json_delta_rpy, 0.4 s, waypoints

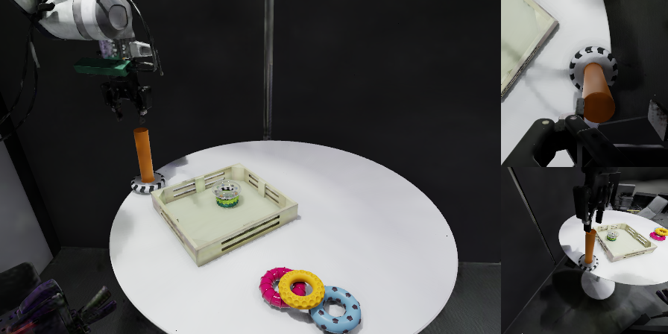R 534 371 227, -2 1 -100, -51 86 2, 65. Camera 183 -475 548, 61 63 -49, 72 -70 -1

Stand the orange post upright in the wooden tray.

{"arm": {"position": {"x": 15.4, "y": -3.7, "z": -18.2}, "rotation": {"roll": -0.1, "pitch": -0.9, "yaw": -0.5}}}
